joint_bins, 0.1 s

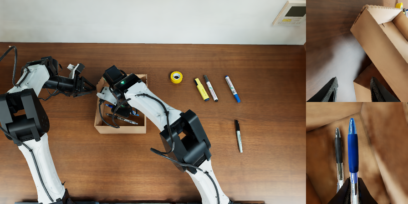R joints 41 133 112 -55 -6 -30, 376 93 59, 11 24 -97, 94 -33 3, 9. L joints 14 142 112 -67 51 21, 468 231 48, 11 -78 -61, -8 -62 78, 40. Camera 44 -31 835, 43 0 -90, 1 -100 1

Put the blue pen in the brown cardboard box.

128 128 124 132 128 128 0 128 128 128 128 128 128 109
